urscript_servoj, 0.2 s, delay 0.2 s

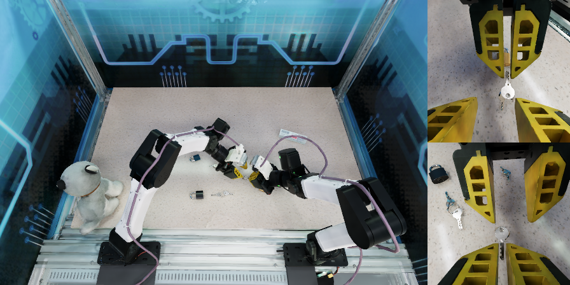R joints 19 82 25 7 -33 -30, 258 -115 53, 32 70 -64, 89 -45 -4, 4. L joints -36 130 88 -31 55 69, 289 -79 51, -35 -75 -56, -91 43 0, 36. Camera -166 19 938, 55 1 -83, 1 -100 -1
servoj([0.3355, 1.4391, 0.4442, 0.1283, -0.5822, -0.5289]) # right
rq_move(244) # right
servoj([-0.6334, 2.2618, 1.5351, -0.5336, 0.9561, 1.1993]) # left
rq_move(157) # left

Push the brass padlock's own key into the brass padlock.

servoj([0.3346, 1.4393, 0.4468, 0.1671, -0.5864, -0.5263]) # right
rq_move(255) # right
servoj([-0.6414, 2.2606, 1.5445, -0.5553, 0.9879, 1.2002]) # left
